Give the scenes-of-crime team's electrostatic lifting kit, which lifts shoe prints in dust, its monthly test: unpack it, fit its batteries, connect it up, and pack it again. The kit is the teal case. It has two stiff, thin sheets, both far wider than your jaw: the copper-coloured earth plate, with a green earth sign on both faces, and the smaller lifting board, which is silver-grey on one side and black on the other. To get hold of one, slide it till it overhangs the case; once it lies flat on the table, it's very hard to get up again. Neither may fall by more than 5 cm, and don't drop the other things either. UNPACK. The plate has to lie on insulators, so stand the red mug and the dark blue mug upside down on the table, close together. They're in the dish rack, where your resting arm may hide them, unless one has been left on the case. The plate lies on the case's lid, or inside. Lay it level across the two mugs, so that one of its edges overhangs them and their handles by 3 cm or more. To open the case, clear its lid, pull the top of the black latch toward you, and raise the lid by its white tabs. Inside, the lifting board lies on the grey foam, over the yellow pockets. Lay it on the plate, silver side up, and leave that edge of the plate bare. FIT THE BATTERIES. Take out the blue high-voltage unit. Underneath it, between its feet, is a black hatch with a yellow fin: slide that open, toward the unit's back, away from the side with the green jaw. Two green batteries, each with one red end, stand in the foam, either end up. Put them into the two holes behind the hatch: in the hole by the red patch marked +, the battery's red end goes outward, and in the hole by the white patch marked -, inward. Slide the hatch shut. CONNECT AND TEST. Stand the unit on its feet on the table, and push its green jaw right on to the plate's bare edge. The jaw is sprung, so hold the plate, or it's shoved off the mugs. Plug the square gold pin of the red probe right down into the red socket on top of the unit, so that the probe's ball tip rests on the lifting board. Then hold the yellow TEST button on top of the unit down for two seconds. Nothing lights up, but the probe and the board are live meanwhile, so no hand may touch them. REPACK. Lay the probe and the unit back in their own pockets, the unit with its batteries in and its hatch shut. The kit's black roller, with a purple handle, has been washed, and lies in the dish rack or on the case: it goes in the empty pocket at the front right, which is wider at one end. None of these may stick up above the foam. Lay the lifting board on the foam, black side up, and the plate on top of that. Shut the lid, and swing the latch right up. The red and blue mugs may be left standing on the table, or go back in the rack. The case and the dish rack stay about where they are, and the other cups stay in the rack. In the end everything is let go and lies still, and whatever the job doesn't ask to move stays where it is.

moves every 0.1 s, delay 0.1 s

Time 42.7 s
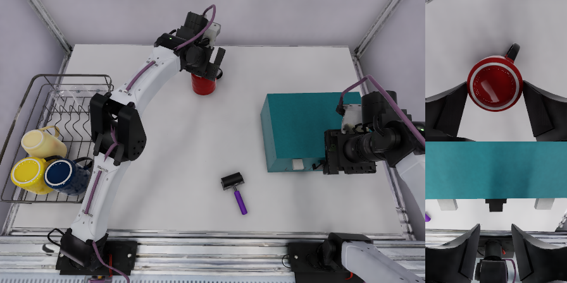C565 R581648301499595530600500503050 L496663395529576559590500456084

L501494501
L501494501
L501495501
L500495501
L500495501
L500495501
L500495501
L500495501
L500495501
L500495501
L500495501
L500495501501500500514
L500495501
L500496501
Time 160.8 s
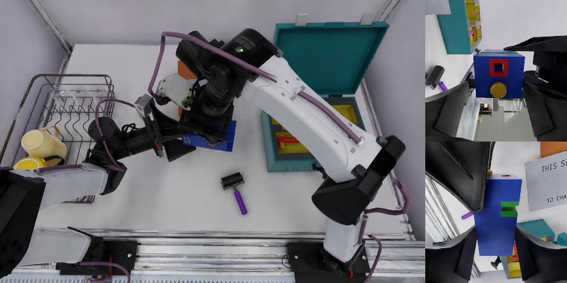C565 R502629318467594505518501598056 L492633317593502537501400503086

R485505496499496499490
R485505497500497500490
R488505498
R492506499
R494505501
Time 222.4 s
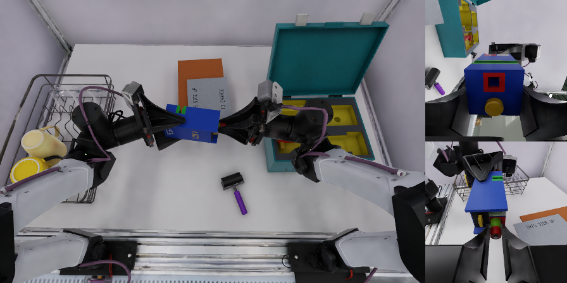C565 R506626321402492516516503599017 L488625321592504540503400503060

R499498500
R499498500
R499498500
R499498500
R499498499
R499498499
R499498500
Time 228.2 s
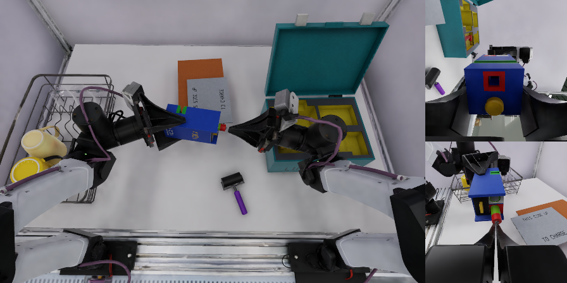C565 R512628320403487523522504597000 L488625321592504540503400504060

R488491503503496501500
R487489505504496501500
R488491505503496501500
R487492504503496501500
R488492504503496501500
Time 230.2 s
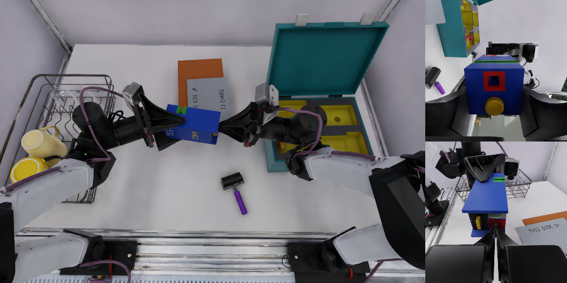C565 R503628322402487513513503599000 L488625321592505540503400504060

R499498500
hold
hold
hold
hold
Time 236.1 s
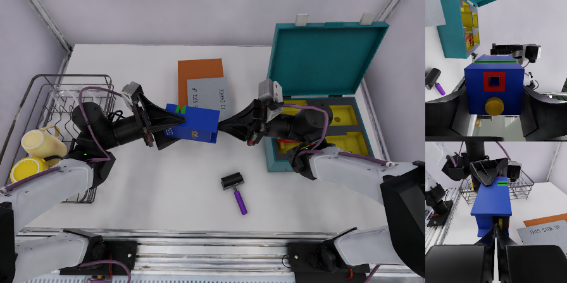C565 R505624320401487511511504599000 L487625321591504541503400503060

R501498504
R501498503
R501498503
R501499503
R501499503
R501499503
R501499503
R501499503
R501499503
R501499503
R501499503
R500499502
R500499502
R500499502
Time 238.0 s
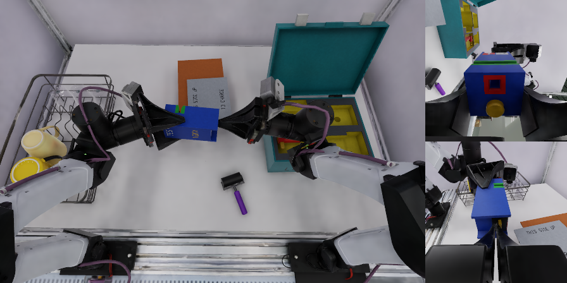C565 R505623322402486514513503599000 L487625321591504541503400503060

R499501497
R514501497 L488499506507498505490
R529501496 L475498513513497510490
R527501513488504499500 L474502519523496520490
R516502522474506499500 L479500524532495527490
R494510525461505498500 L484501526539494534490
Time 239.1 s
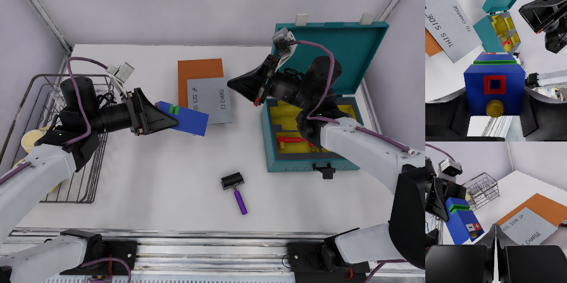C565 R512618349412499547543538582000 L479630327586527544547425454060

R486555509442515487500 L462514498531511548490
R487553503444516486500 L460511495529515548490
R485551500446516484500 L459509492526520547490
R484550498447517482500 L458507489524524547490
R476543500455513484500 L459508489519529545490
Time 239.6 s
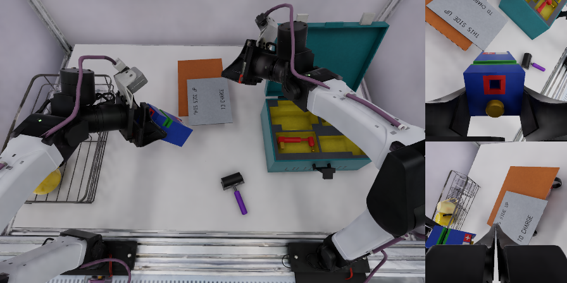C565 R510627364430539560568562540000 L470634325575552541560473424060

R469538500463510486500 L460510489515533544490
R471545492470504490500 L463518495507537542490
R474551485474500494500 L465525498501539540490
R483562477475498496500 L473534514494533533490
R486564476476497497500 L479540528490526526490
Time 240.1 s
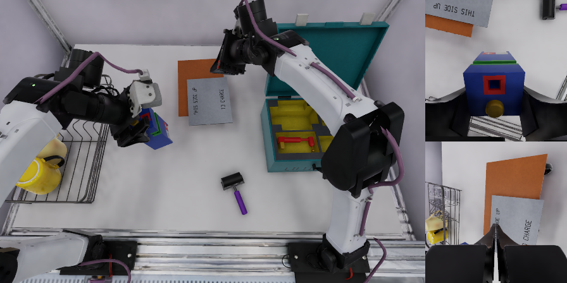C565 R503637372447565555582556513000 L462637326562576521527505404060

R485546476481497500500 L484534539492516518490
R484528477485496503500 L486526545495509513490
R483511478489496505500 L486515546498504510490
R482504479491495506500 L486508547499501508490
R482504479491495506500 L487510546499499507490
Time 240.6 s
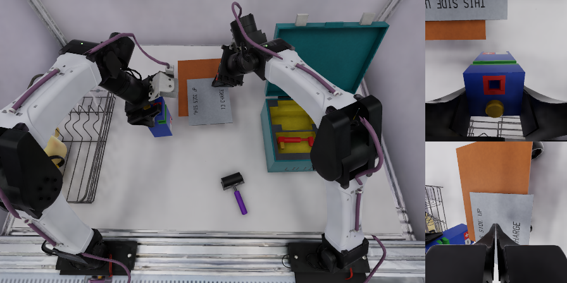C565 R504650371452574548585552505000 L464649345554584505507502400060

R482504479491495506500 L486515541498498507490
R483504480492495505500 L489522524498497507490
R486503483493496505500 L493525509499498507490
R490503488495496504500 L491517498499498507490
R496503493497498503500 L488511496499497507490
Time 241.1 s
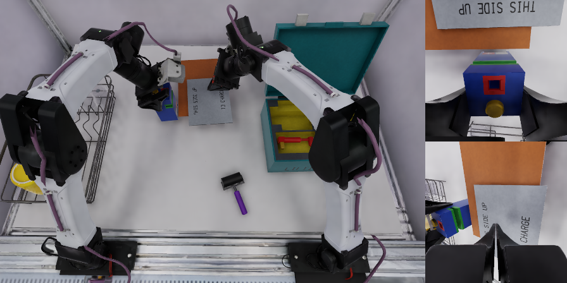C565 R500650368449574543583555504000 L466656359554584507507504400060

R500503497 L488504497499497507490
R501504499 L486502496498497507490
R502504500 L485502495498497507490
R503504501 L485502494497497507490
R503504501 L486501494497498506490
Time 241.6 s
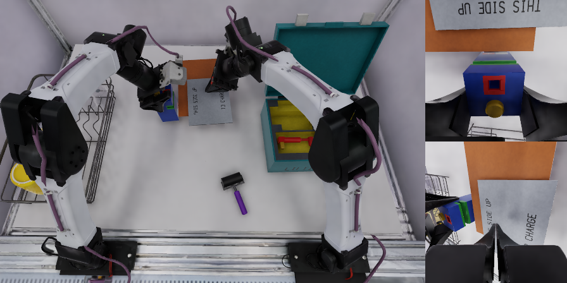C565 R499650366446574540582557504000 L466658360553584509507505400060

R502502502 L488501493497498505490
R501500502 L492500494497499503490
R500497503 L495499496
R500497503 L498498498
R500498503 L500497500
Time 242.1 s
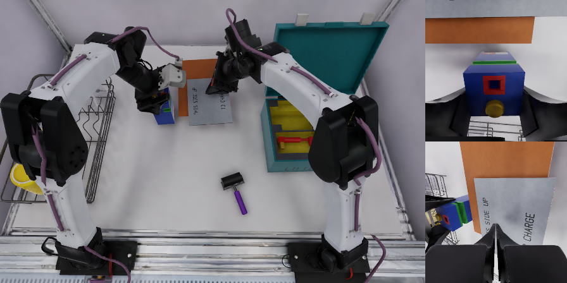C565 R499651365446575539582557503000 L463659358549587506508502400060

R500498502 L500497502
R500498502 L500497502
L500497502
L500497502
L500497502
L501497502
L501497502
L501497502
L501497502
R500504500498500499500 L505500502
R500510500497500498500 L508502502499499500490
R500513500496500498500 L512505502
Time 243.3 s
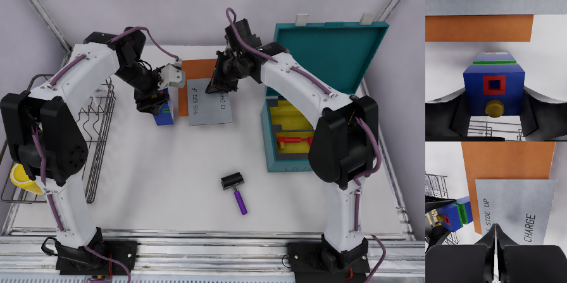C565 R499651366446574540582557504000 L463659358548587506509502400060

R501517499495500497500 L513507502498498501490
R502514497496500498500 L511510501497499501490
R502512497496500498500 L510513500
R502510496496500498500 L507517501
R502511496496500498500 L504520500497499501490
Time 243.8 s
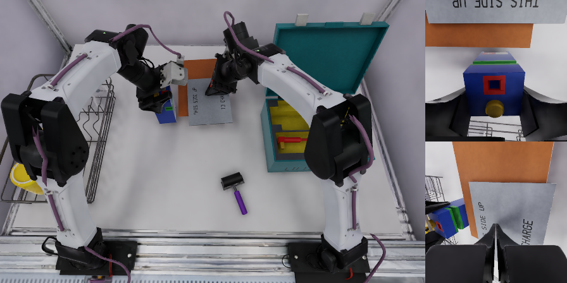C565 R499655367447576538583556502000 L465657359549587507510503401060

R503513495495500497500 L504520500497499501490
R504514494495500497500 L504520499497500501490
R504513494495500497500 L504520498496500502490
R504513494495500497500 L503521497496500502490
R504513494495500497500 L503520497496500502490
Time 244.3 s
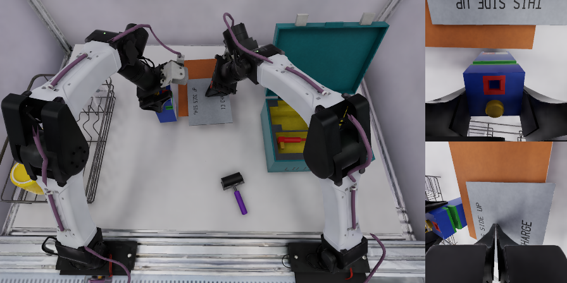C565 R499656366448577538583556502000 L465657359549587508510504401060

R504513494496500497500 L503520497496500502490
R504513494496500497500 L503519496496500502490
R504513494495500497500 L502515496497500502490
R504513494496500497500 L500507498
R504512494496500497500 L499503499
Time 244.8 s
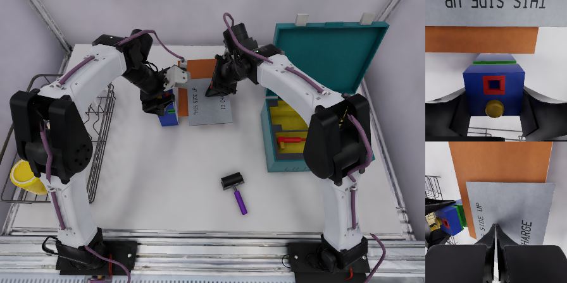C565 R499656366448577538583556502000 L466661359548587505510501401060

R504512494496500497500 L499502499
R504512494496500497500 L499502499
R504512494496500497500 L499502499
R504511495496500497500 L499502499
R504510496497500497500 L499502499
R503510496497500497500 L499502499
R503510496497500498500 L499502499
R504510496497500498500 L499502499
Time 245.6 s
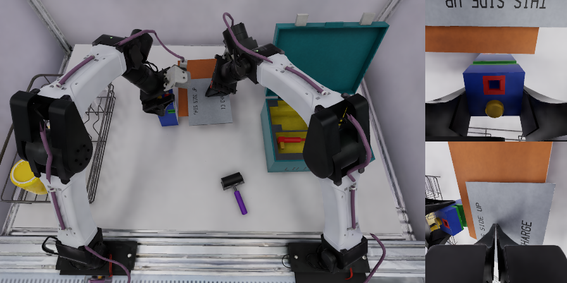C565 R499656366448577537583556501000 L466661359548587506510501401060

R504510496497500498500 L499502499
R503510495497500498500 L499502499
R503510495497500498500 L499502499
R503510495497500498500 L499502499
R503510495497500498500 L499502499
R503510495497500498500 L499502499
R503510495497500498500 L499504499499500500490
R503510495497500498500 L499506499
R503510495497500498500 L499506499
R503510495497500498500 L499506499
R503510495497500498500 L499506500
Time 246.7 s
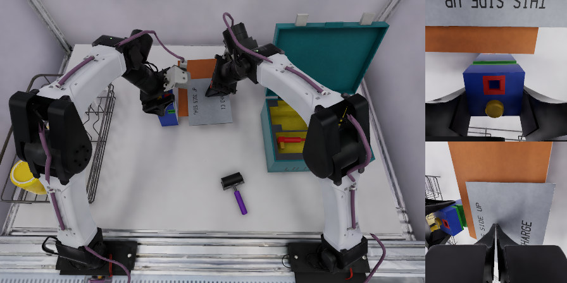C565 R499656366448577537583556501000 L466661359548587506511501401060

R503510495497500498500 L499506499
R503510495497500498500 L499506500
R503510495497500498500 L499506499
R503510495497500498500 L499506500
R503510496497500498500 L499506500
R503510496497500498500 L499506500
R503510495497500498500 L499506500
R503510495497500498500 L499506500
R503510495497500498500 L499506500
R503510495497500498500 L499506500
R503510495497500498500 L503505500
R503510495497500498500 L507503500
R503510495497500498500 L511501501
R503510495497500498500 L515500502498501499490
R502513494496500498500 L518499502499502498490
R501515492495499498500 L521499502499502496490
R501515493495500498500 L523498502500502494490
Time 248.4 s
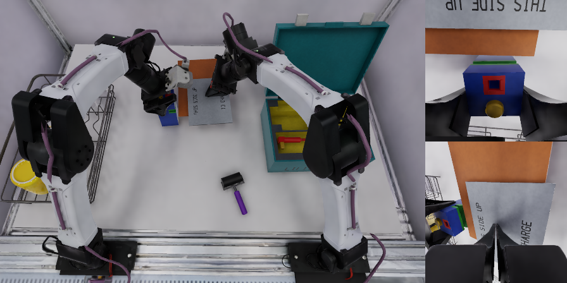C565 R499656366448577537583556501000 L467661359546588506511501401060

R502515493495500498500 L525497502500503493490
R503515494495500497500 L524497502500503493490
R503515494495500497500 L525497502500503492490
R503515494495500497500 L526496503500503491490
R503515493496500498500 L526496503500503491490
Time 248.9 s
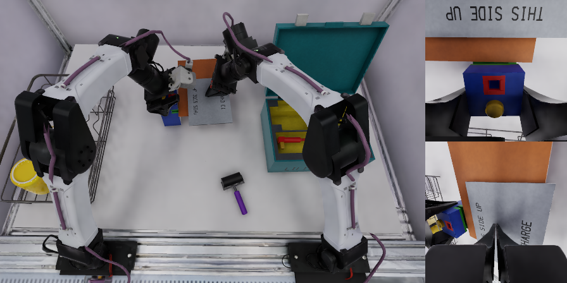C565 R499656366448577537583556501000 L469661359546588506510502401060

R503515494496500498500 L525496503500503491490
R503515493496500498500 L524496503500503491490
R503515493496500498500 L524497503499502493490
R503515494496500498500 L525498503499501494490
R503515494496500498500 L524498503499501494490
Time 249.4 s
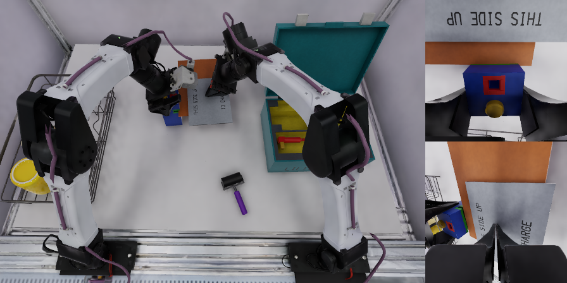C565 R499656366448577537583556501000 L470661359547588506510502400060

R503515494496500498500 L521498502499501494490
R503515494496500498500 L521498502499502494490
R503515494496500498500 L521498502500502494490
R503515493496500498500 L521498502500503494490
R503515493496500498500 L521498502500503494490
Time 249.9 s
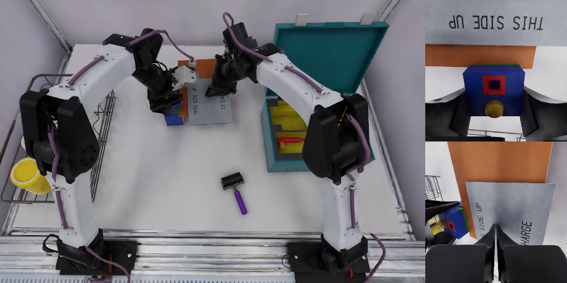C565 R499656366448577537583556501000 L471661359546588506511501401060

R503515494496500498500 L521498502500503494490
R503515494496500498500 L521498502500503494490
R503515493496500498500 L521498502500503493490
R503515493496500498500 L520498502500503493490
R503515494496500498500 L520498502500503493490
R503515494496500498500 L521498502500503493490
R503515494496500498500 L521498502500503493490
R500500500500500500500 L500500500500500500490
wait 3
R500504498499500499500 L506499500500501498490
R500507496498500499500 L509498501500502496490
R501508496 L510498501499502496490
R501510495497500498500 L513497501499503495490
R501513493496499498500 L516496501499503493490
R501515492495499497500 L518495501499504492490
R501515492496499497500 L518495501499504492490
R501515492496499497500 L518496501499504492490
R501515492496499498500 L518495501499504492490
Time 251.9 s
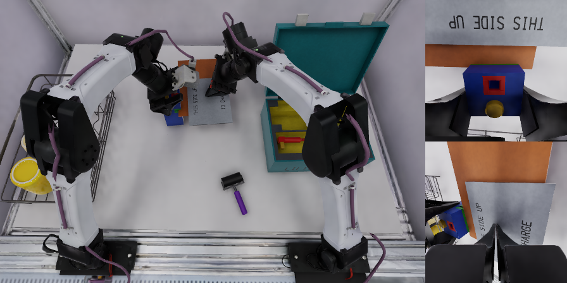C565 R499656366448577536583555501000 L471661359546589506511501401060

R501515493496499498500 L518495501499504492490
R501515492496499498500 L520497501499503493490
R501515492496499497500 L521498501499502495490
R501515492496499497500 L521498501499502495490
R501515492496499498500 L520498501499502495490
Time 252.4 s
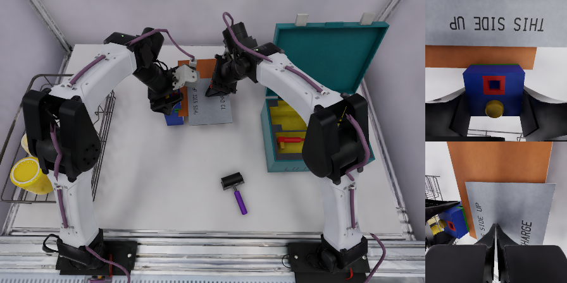C565 R499656366448577536583556501000 L471661359546589505511500401060

R501514492496499498500 L519498501499502494490
R501515492496499497500 L519498501499502494490
R501515492496499497500 L519498500500502494490
R501515492496499497500 L519498500500502494490
R501515492496499497500 L519498500500502494490
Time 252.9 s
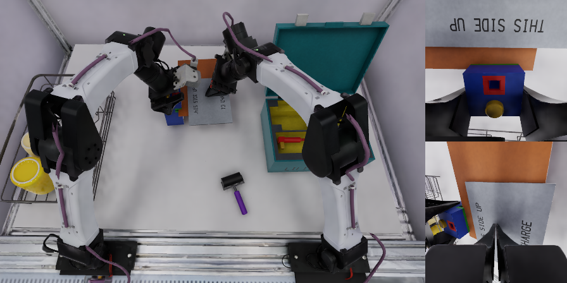C565 R499656366448577536583556501000 L472661360545589505511500401060

R501515492496499497500 L519498500500502493490
R501515492496499497500 L519498500500502493490
R501515492496499497500 L519498500500502494490
R501515492496499497500 L519498500500502494490
R501515492496499497500 L519498500500502493490
R501515492496499497500 L518498500500502493490
R501515492496499497500 L518497500502503492490
R501515492495499497500 L517496501505504491490
R501515492495499497500 L517496500505504491490
R501515492496499497500 L517496501504504492490
R501515492496499497500 L518496502503504492490
R501515492496499497500 L518496502502504492490
R501515492496499497500 L519497502502503494490
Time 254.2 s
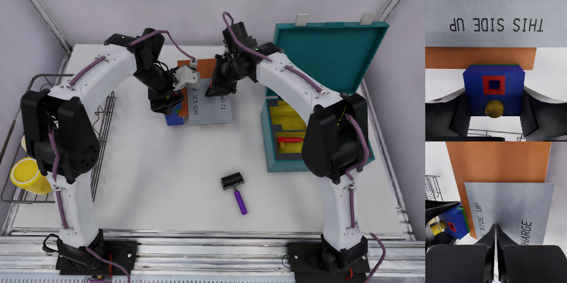C565 R499656366448578536583555501000 L472661359545589507511502401060

R501515492496499497500 L520498502502502495490
R501515492496499497500 L520498502502502495490
R501515492496499497500 L520498502502502495490
R501515492496499497500 L520498502502502495490
R501515492496499497500 L520498502502502495490
R501515492496499497500 L520498502502502495490
R501515492496499497500 L520498502502502495490
R501515492496499497500 L520498502502503495490
R501515492496499497500 L520498502502503495490
R501515492496499497500 L520498502502503495490
R501515492496499497500 L520498502502503495490
R501515492496499497500 L520498502502503495490
R501515492496499497500 L520498502502503495490
R501515492496499497500 L520498502502503495490
R501515492496499497500 L518497502499503493490
R501515492496499497500 L517496502496503491490
R501515492496499497500 L518496502496503491490
R501515492496499497500 L518496501497502491490
R501515492496499497500 L517496500498502491490
R501515492496499497500 L517496500499502491490
R501515492496499497500 L519497500498501492490
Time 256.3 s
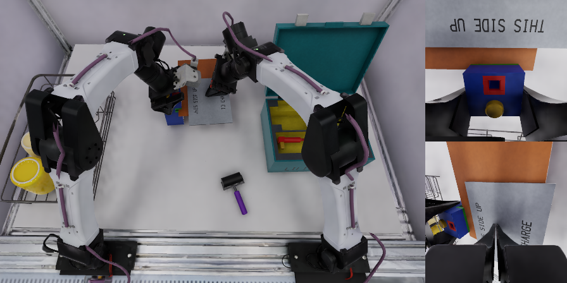C565 R499656366448578536583555501000 L472661360545589504510500401060

R501515492495499497500 L520498500498501494490
R500515492496499497500 L520498500498501494490
R500515492496499497500 L520498500498501493490
R500515492496499497500 L520498500498501493490
R501515492496499497500 L520498500499501493490
R500515492496499497500 L520498500499500493490
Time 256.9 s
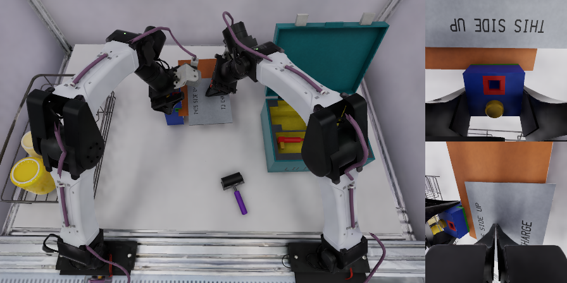C565 R499656366448578536583555500000 L472661360545589504510499401060

R500515492496499497500 L520498500499501493490
R500515492496499497500 L520498500499501493490
R500515492496499497500 L520498500499501493490
R500515492496499497500 L519498500499500493490
R500515492496499497500 L520498499499501493490
R500515492496499497500 L520499499499501493490
R500515492496499497500 L520498500499501493490
R500515492496499497500 L519499500499500493490
R501515492496499497500 L518497500503502492490
R501515492496499497500 L517496500508504491490
R501515492496499497500 L518496500508504491490
R501515492496499497500 L517496501506504492490
R501515493496499497500 L518496502504504492490
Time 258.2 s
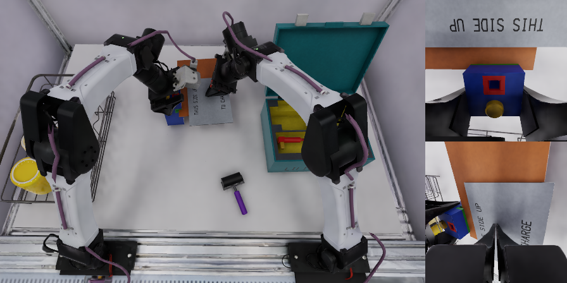C565 R499656366448578536583555500000 L472661359546589507510503401060

R501515493496499497500 L518496502503504493490
R501515493496499497500 L519497502503503494490
R501515493496499497500 L520498503502502495490
R501515493496499497500 L520498503502502495490
R501515493496499497500 L519498503503502495490
R501515493496499497500 L519498503503502495490
R501515493496499497500 L519498503503502495490
R501515493496499497500 L520498503502503495490
R501515493496499497500 L520498503502503495490
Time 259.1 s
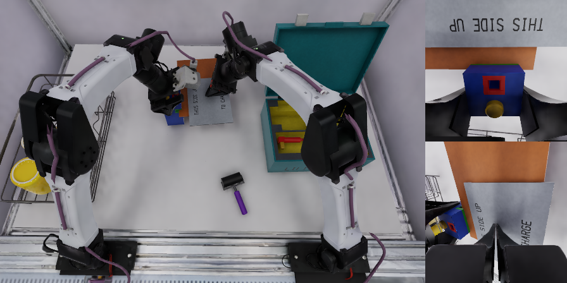C565 R499656366448578535583555500000 L472661359546589507510503401060

R501515493496499497500 L519498503502503495490
R501515493496499497500 L519498503503503495490
R501515493496499497500 L519498503503503495490
R501515493496499497500 L519498503503503495490
R501515493496499497500 L520498503502503495490
R501515493496499497500 L519498503503503495490
R501515493496499497500 L519498503503503495490
R501515493496499497500 L518497502501502494490
R501515492496499497500 L517496501499501492490
R501515492496499497500 L518496502499501492490
R501515492496499497500 L518496502499501492490
R501515492496499497500 L518496501499501492490
R501515492496499497500 L518496501500502492490
R501515492496499497500 L519497501499501494490
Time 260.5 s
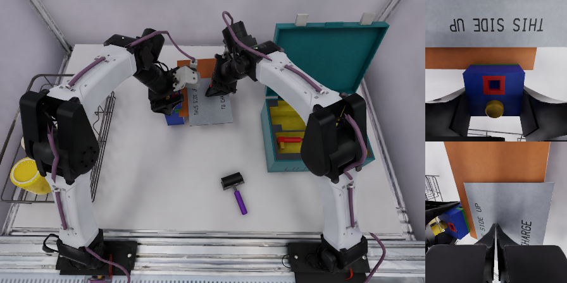C565 R499656366448578535583555500000 L472661359546589507511503401060

R501515492496499497500 L520498502499500495490
R501515492496499497500 L520498502499500495490
R501515492496499497500 L520498501499501495490
R501515492496499497500 L519498501500502495490
R501515492496499497500 L519498501500502495490
R501515492496499497500 L519498501501502495490
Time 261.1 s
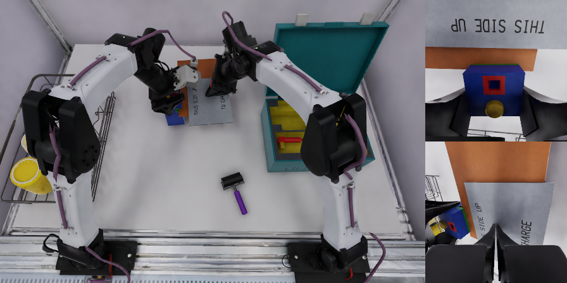C565 R499656366448578535583555500000 L472661359545589507512501401060

R501515492496499497500 L519498501501502495490
R501515492496499497500 L519498501501502495490
R501515492496499497500 L519498501501502495490
R501515492496499497500 L519498501501502495490
R501515492496499497500 L519498501500502495490
R501515492496499497500 L519498501500502494490
R501515492496499497500 L519498501501502495490
R501515492496499497500 L519498501501502494490
R500514492496499498500 L522496501501504492490
R500514492496499498500 L525494502502505490490
R499514492496499498500 L527493502502506488490
R499514492496499498500 L527493502502506488490
R499514492496499498500 L527493502502506488490
R499514492496499498500 L525495502502505490490
R499514492496499498500 L522496502501504492490
R499514492496499498500 L519498501500503494490
R499514492496499498500 L519498502500503495490
R499514492496499498500 L519498502500503495490
R499514492496499498500 L519498501501503494490
R499514492495499498500 L519498501501503494490
R499514492496499498500 L519498501501503494490
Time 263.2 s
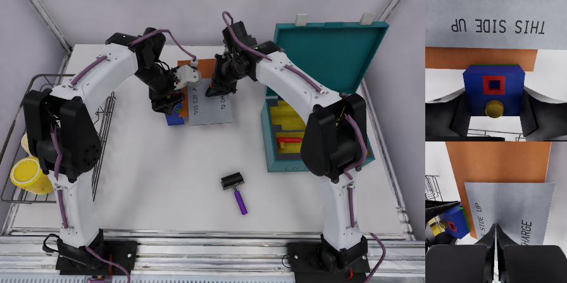C565 R499656366448578535583555500000 L472661359545589506513501401060

R499514492496499498500 L519498501501503494490
R499514492496499498500 L519498501501503494490
R499514492496499498500 L519498501501503494490
R499514492496499498500 L519498501501503494490
R499514492496499498500 L519498501501503494490
R499514492496499498500 L519498501501503494490
R499514492496499498500 L519498501501503494490
R499514492496499498500 L519498501501503494490
R499514492496499498500 L519498501501503494490
R499514492496499498500 L513499501501504492490
R499514492496499498500 L506500501501504490490
R499514492496499498500 L507500500500504490490
R499514492496499498500 L508500500500504490490
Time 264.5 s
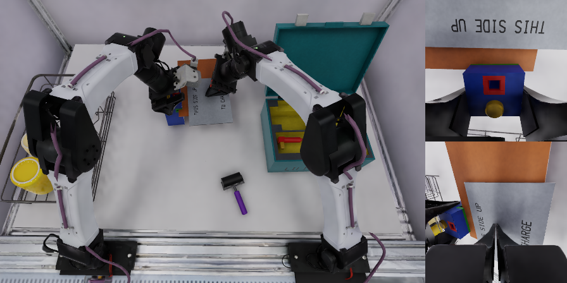C565 R499656366448578535583555500000 L472661359546589506512501401060

R499514492496499498500 L515497500501505490490
R499514492496499498500 L521495500501505489490
R499514492496499498500 L525494501502505488490
R499514492496499498500 L528492501502506486490
R499514492496499498500 L531491501502506486490
R499514492496499498500 L531491501502506486490
R499514492496499498500 L530491501502506486490
R499514492496499498500 L530491501502506486490
R499514492496499498500 L530491501502506486490
R499514492496499498500 L528493501502505488490
R499514492496499498500 L525495501501504490490
R499514492496499498500 L522497501501503492490
R499514492496499498500 L520498501500502494490
R499514492496499498500 L520498501500503494490
R499514492496499498500 L520498501500503494490
R499514492496499498500 L520498501500503494490
R499514492496499498500 L520498501500503494490
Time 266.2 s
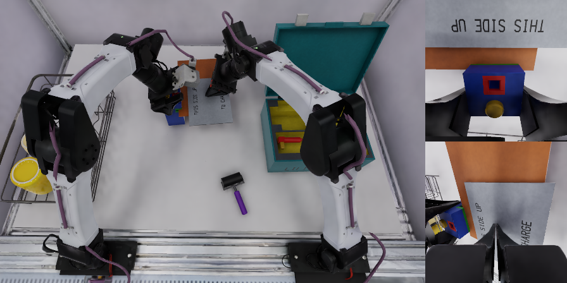C565 R499656366448578535583555500000 L472661360548588506511501401060

R499514492496499498500 L520498501501503494490
R499514492496499498500 L520498501501503494490
R499514492496499498500 L520498501500503494490
R499514492496499498500 L520498501500503494490
R499514492496499498500 L520498501501503494490
R499514492496499498500 L520498501501503494490
R499514492496499498500 L520498501501503494490
R499514492496499498500 L520498501501503494490
R499514492496499498500 L520498501501503494490
R499514492496499498500 L520498501501503494490
R499518489494499497500 L524495501501505490490
R499522487493498497500 L529491501502506486490
R499522487493498497500 L535489501502508483490
R499522487493498497500 L541487501503509481490
R499522487493498497500 L541487501503508481490
R499522487493498497500 L540487501502508482490
R499522487493498497500 L540487501502508482490
R499522487493498497500 L540487501502508482490
R499522487493498497500 L540487501503508483490
R499520488494499497500 L535489501502507485490
R500519489494499497500 L532491501502506487490
R500518490495499497500 L529492501501505488490
R500518491495499497500 L526494501501504490490
R501517491495499497500 L524495501500503491490
R501516492495499497500 L521496501500503493490
R501515492496499497500 L519498501500502494490
R501515492496499497500 L518498501500502494490
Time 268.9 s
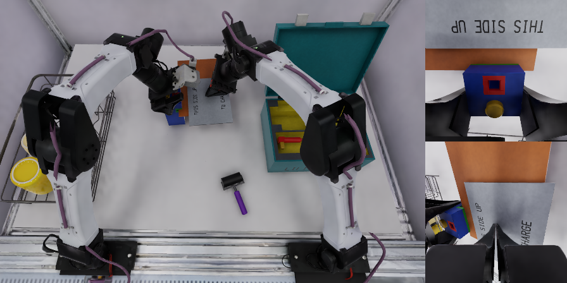C565 R499656366448578535583555500000 L472661360548588505510501401060

R501515492496499498500 L518498501500502494490
R501515492496499498500 L518498501500502494490
R501515492496499498500 L518498501500502494490
R501515492496499497500 L519498501500502494490
R501515492496499498500 L518498501500502494490
R501515492496499498500 L519498501500502494490
R501515492496499498500 L519498501500502494490
R501515492496499498500 L518498501500502494490
R501515492496499498500 L518498501500502494490
R501515492496499498500 L519498501500502494490
R501515492496499498500 L518498501500502494490
R501515492496499498500 L518498501500502494490
R501515492496499497500 L518498501500502494490
R500521488494499497500 L527493501501504489490
R498527484492498496500 L535489501503507484490
R499527484492498496500 L543486502504511481490
R499527484492498496500 L550483502505515478490
R499526485492498496500 L550483502505515478490
R499526485492498496500 L548483502504514479490
R499526484492498496500 L547483501504507479490
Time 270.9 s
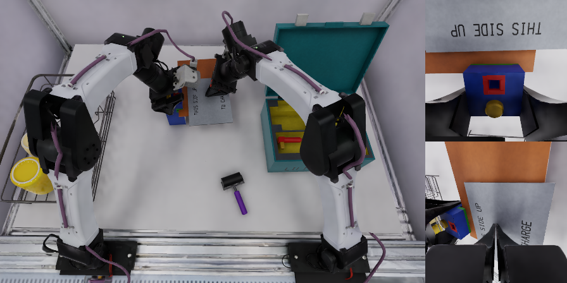C565 R499656366448578535583555500000 L473661360549587504507501400060

R499526485492498496500 L546483500503500480490
R499526484492498496500 L545483499503500480490
R499526484492498496500 L541483499503501482490
R499523487493498497500 L534486500502505485490
R499520489494498497500 L528489501501506488490
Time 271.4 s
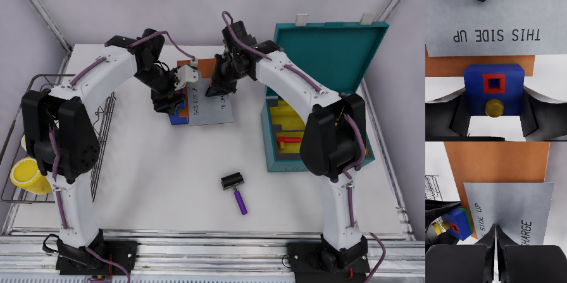C565 R499656366448578535583555500000 L475661360551586506509502400060

R499518490495499497500 L524490502501508490490
R499518490495499497500 L524490502501508490490
R500517490495499497500 L521491501501506491490
R500517490495499497500 L518493501501504493490
R500516491495499497500 L516494501501503494490
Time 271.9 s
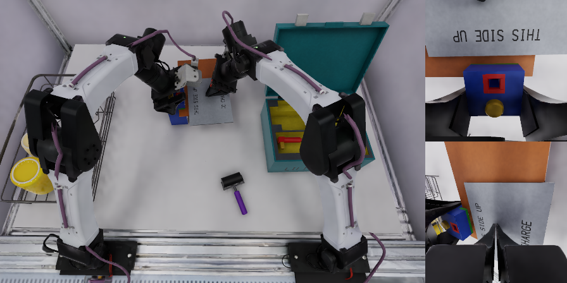C565 R499656366449578535584555500000 L475661360551586505509501400060

R500516491496499497500 L513496500500502496490
R500515492496499497500 L510497500500501497490
R501515492496499497500 L509498500499501498490
R501515492496499497500 L509498500
R501515492496499497500 L509498500
R501515492496499497500 L509498500
R500515492496499497500 L509498500
R500515492496499497500 L509498500
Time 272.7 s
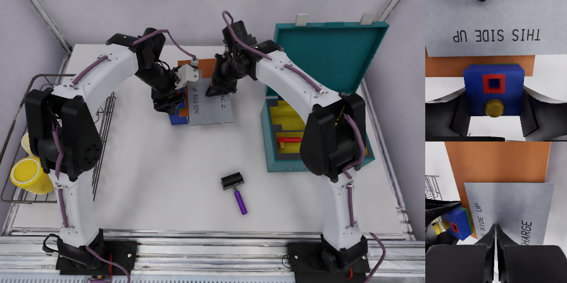C565 R499656367449579535584555499000 L475661360551586505508500400060

R500515492496499497500 L509498500
R500515492496499497500 L509498500
R500515492496499497500 L509498500
R500515492496499497500 L509498500
R500515492496499497500 L509498500
R500515492496499497500 L509498500
R500515492496499497500 L509498500
R500515492496499497500 L509498500
R500515492496499497500 L505498500500501498528
R500515492496499497500 L502498500500500499528
R500515492496499497500 L501498500500500500524
